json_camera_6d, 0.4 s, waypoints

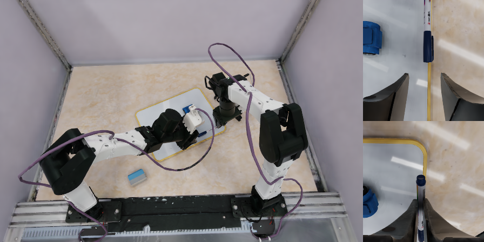R 162 15 904, 18 44 88, 45 76 -47, 9. L 43 62 871, 75 -5 66, 46 77 -45, 40. Camera 874, -2 -50 -87
{"right": {"position": [0.162, 0.015, 0.904], "rotation": [0.873, -0.484, 0.063, 0.454, 0.759, -0.467], "gripper": 0.009}, "left": {"position": [0.043, 0.062, 0.871], "rotation": [0.482, -0.641, -0.598, 0.457, 0.766, -0.453], "gripper": 0.040}}

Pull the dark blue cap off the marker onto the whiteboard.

{"right": {"position": [0.162, 0.015, 0.904], "rotation": [0.873, -0.484, 0.063, 0.454, 0.759, -0.467], "gripper": 0.000}, "left": {"position": [0.078, 0.054, 0.888], "rotation": [0.479, -0.637, -0.604, 0.452, 0.769, -0.453], "gripper": 0.030}}
